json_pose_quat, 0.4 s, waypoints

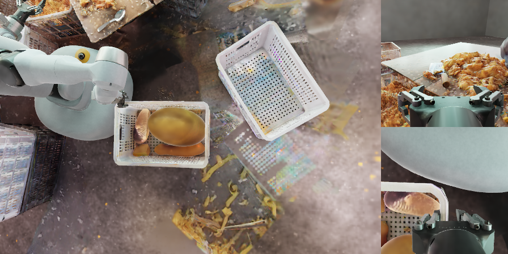R -2 -342 250, -1 7 -100, 97 26 0, 32. L 416 201 438, 95 -15 -28, -15 -99 0, 102. Camera -41 -905 1438, -1 14 -99, 26 -96 -14
{"right": {"position": [-0.002, -0.342, 0.250], "rotation": [0.026, -0.607, -0.794, -0.022], "gripper": 0.032}, "left": {"position": [0.416, 0.201, 0.438], "rotation": [0.048, 0.797, -0.059, 0.599], "gripper": 0.102}}

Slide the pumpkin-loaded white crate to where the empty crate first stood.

{"right": {"position": [-0.036, -0.351, 0.253], "rotation": [0.034, -0.603, -0.797, -0.009], "gripper": 0.030}}
